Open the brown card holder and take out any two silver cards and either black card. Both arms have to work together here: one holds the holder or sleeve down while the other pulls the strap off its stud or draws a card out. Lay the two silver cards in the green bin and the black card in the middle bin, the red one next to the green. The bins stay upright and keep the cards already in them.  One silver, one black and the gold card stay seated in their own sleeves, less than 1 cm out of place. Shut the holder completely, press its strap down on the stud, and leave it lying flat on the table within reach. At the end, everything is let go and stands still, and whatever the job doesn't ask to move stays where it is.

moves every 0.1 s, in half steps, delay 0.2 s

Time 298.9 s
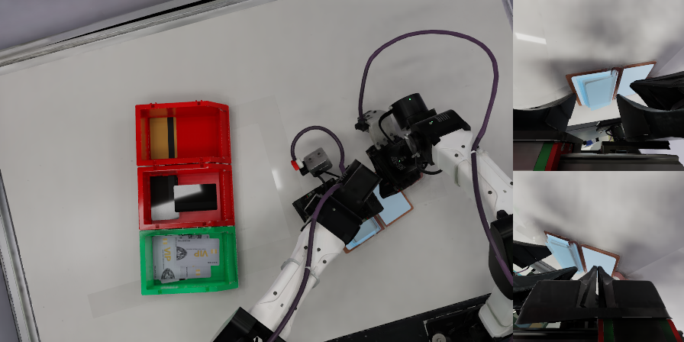C584 R564791266466591477576541550000 L549788252519597514582476552086

R506522487 L478518488493500504500
R506522487 L478518488493500504500
R506522487 L484504491493500502500
R506522487 L487490494493500502500
R506522487 L490476497493500502500
R506522487 L496462499493500502500
R506522487 L490464497
R506522487 L485466494
R506522487 L482466491498500499500
R506522487 L478468488
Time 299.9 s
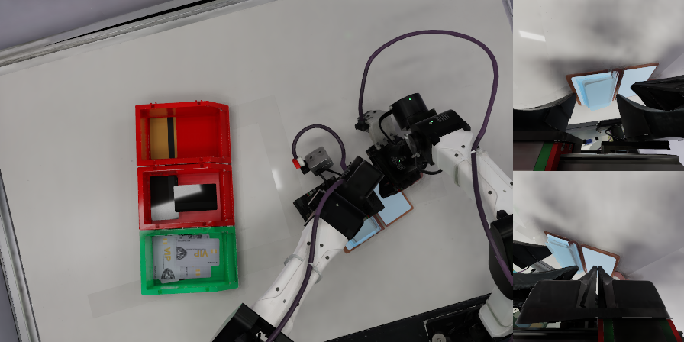C584 R564791266466591477576541550000 L549789252517598512582480553086

R506522487 L478468488
R506522487 L478468488
R506522487 L478468488
R506522487 L478468488
R506522487 L478468488
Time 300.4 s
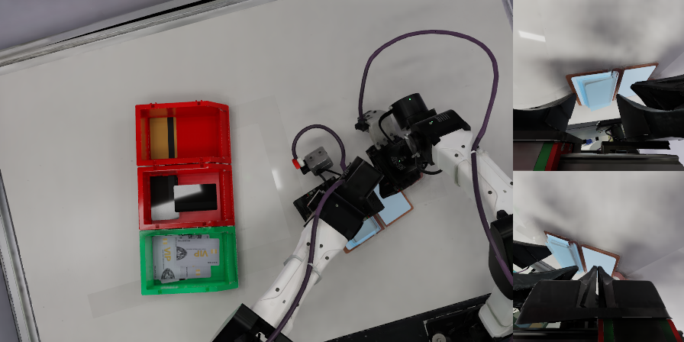C584 R564791266466591477576541550000 L549789252517598512582479553086

R506522487 L478468488
R506522487 L482468491
R506522487 L491468495
R506522487 L494468500
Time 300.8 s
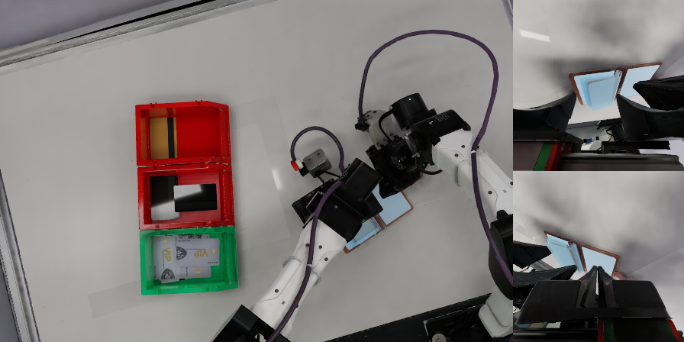C584 R564791266466591477576541550000 L548789251516598511582480553086

R506522487 L498472506
R506522487 L501480511
R506522487 L502490509
R506522487 L504498507
